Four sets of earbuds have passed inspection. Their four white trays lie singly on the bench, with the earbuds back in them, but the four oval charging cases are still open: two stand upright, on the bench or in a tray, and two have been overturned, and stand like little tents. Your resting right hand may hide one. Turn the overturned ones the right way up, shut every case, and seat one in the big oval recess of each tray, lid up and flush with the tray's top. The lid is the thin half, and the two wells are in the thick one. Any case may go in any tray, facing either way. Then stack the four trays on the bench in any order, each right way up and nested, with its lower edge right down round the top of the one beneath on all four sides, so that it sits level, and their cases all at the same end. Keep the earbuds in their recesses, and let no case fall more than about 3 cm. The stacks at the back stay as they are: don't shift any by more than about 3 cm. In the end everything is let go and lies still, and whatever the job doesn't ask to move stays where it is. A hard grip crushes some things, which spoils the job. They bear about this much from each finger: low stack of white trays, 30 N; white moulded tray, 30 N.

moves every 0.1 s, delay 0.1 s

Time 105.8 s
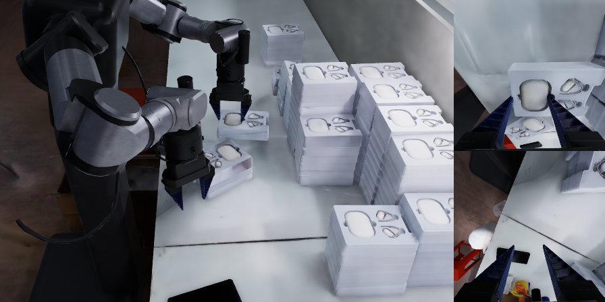C538 R479696448500600500582500557063e452600395 L505705555501600496599498487072e455636602

L503483493500510499490
L503493499500503499490e505492503
L501499502e502494504
L502499502
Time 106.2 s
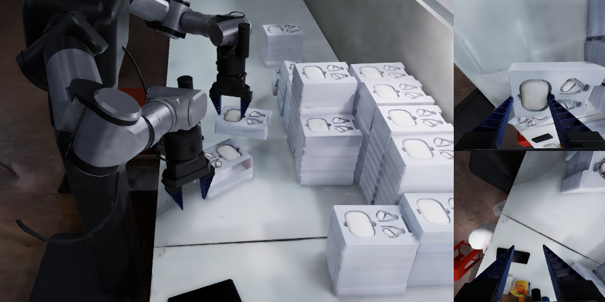C538 R479696448500600500582500557063e452600395 L505699552502600495597497474072e458633602

hold
L501499501
L501499501
hold
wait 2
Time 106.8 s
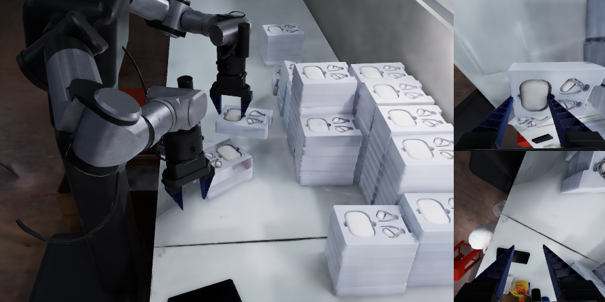C538 R479696448500600500582500557063e452600395 L505699552502600495597497474072e458632602

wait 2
L500499499500501500490e501500500
L501499496500504499490e502499499
L500500493499509499490e504498498
L499500489499513499490e505497497
L499500487500516499490e508495495
L500500484500520499490e509494494
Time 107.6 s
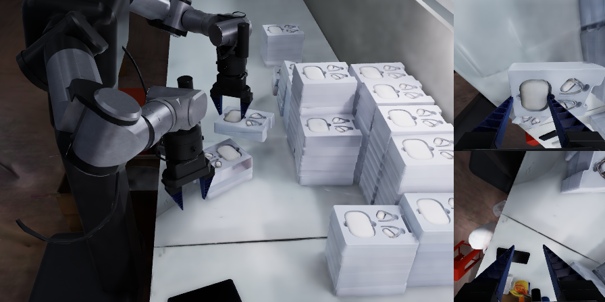C538 R479696448500600500582500557063e452600395 L506699549503600494592495461072e460631602

L499500482499524499490e510494493
L498499481499526498490e510493493
L497500480499527498490e511492493
L497500479499529498490e512491491
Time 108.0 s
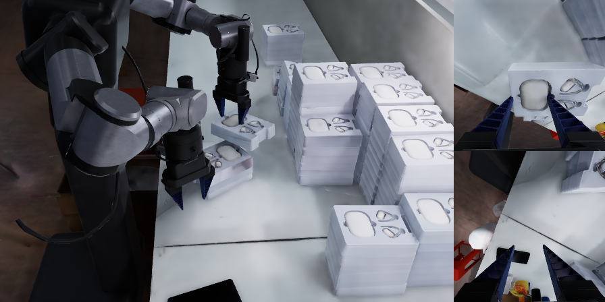C538 R479696448500600500582500557063e452600395 L506698542503600491572492432072e464628599

L497500481500531497490e512490491
L496500481500532497490e512489491
L495501482500533497490e512488490
L496501484500533497490e512487490
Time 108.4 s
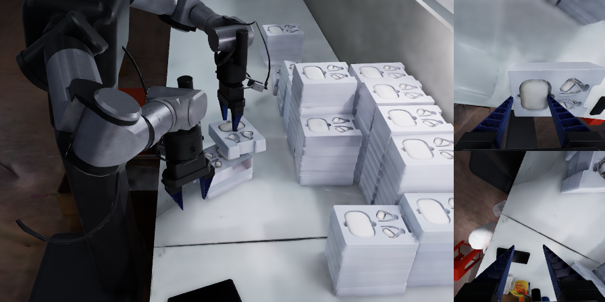C538 R479696448500600500582500557063e452600395 L504698534503599489534488407072e468624596

L497501486500532497490e511487490
L497501488501532497490e511487489
L497502490502531497490e511487489
L497502491501530498490e510486489
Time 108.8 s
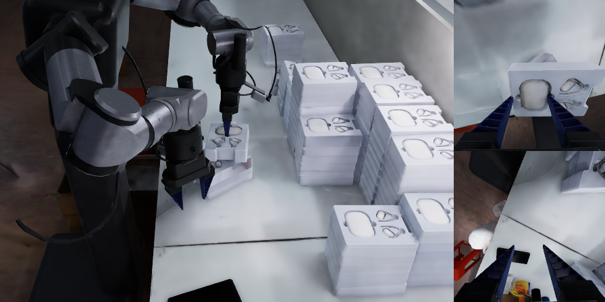C538 R479696448500600500582500557063e452600395 L503698528502599488486488402071e473618592

L498502494501529498490e509487490
L500501496502527497490e508487491
L500501497502525498490e507488490
L500502498502523498490e506489491
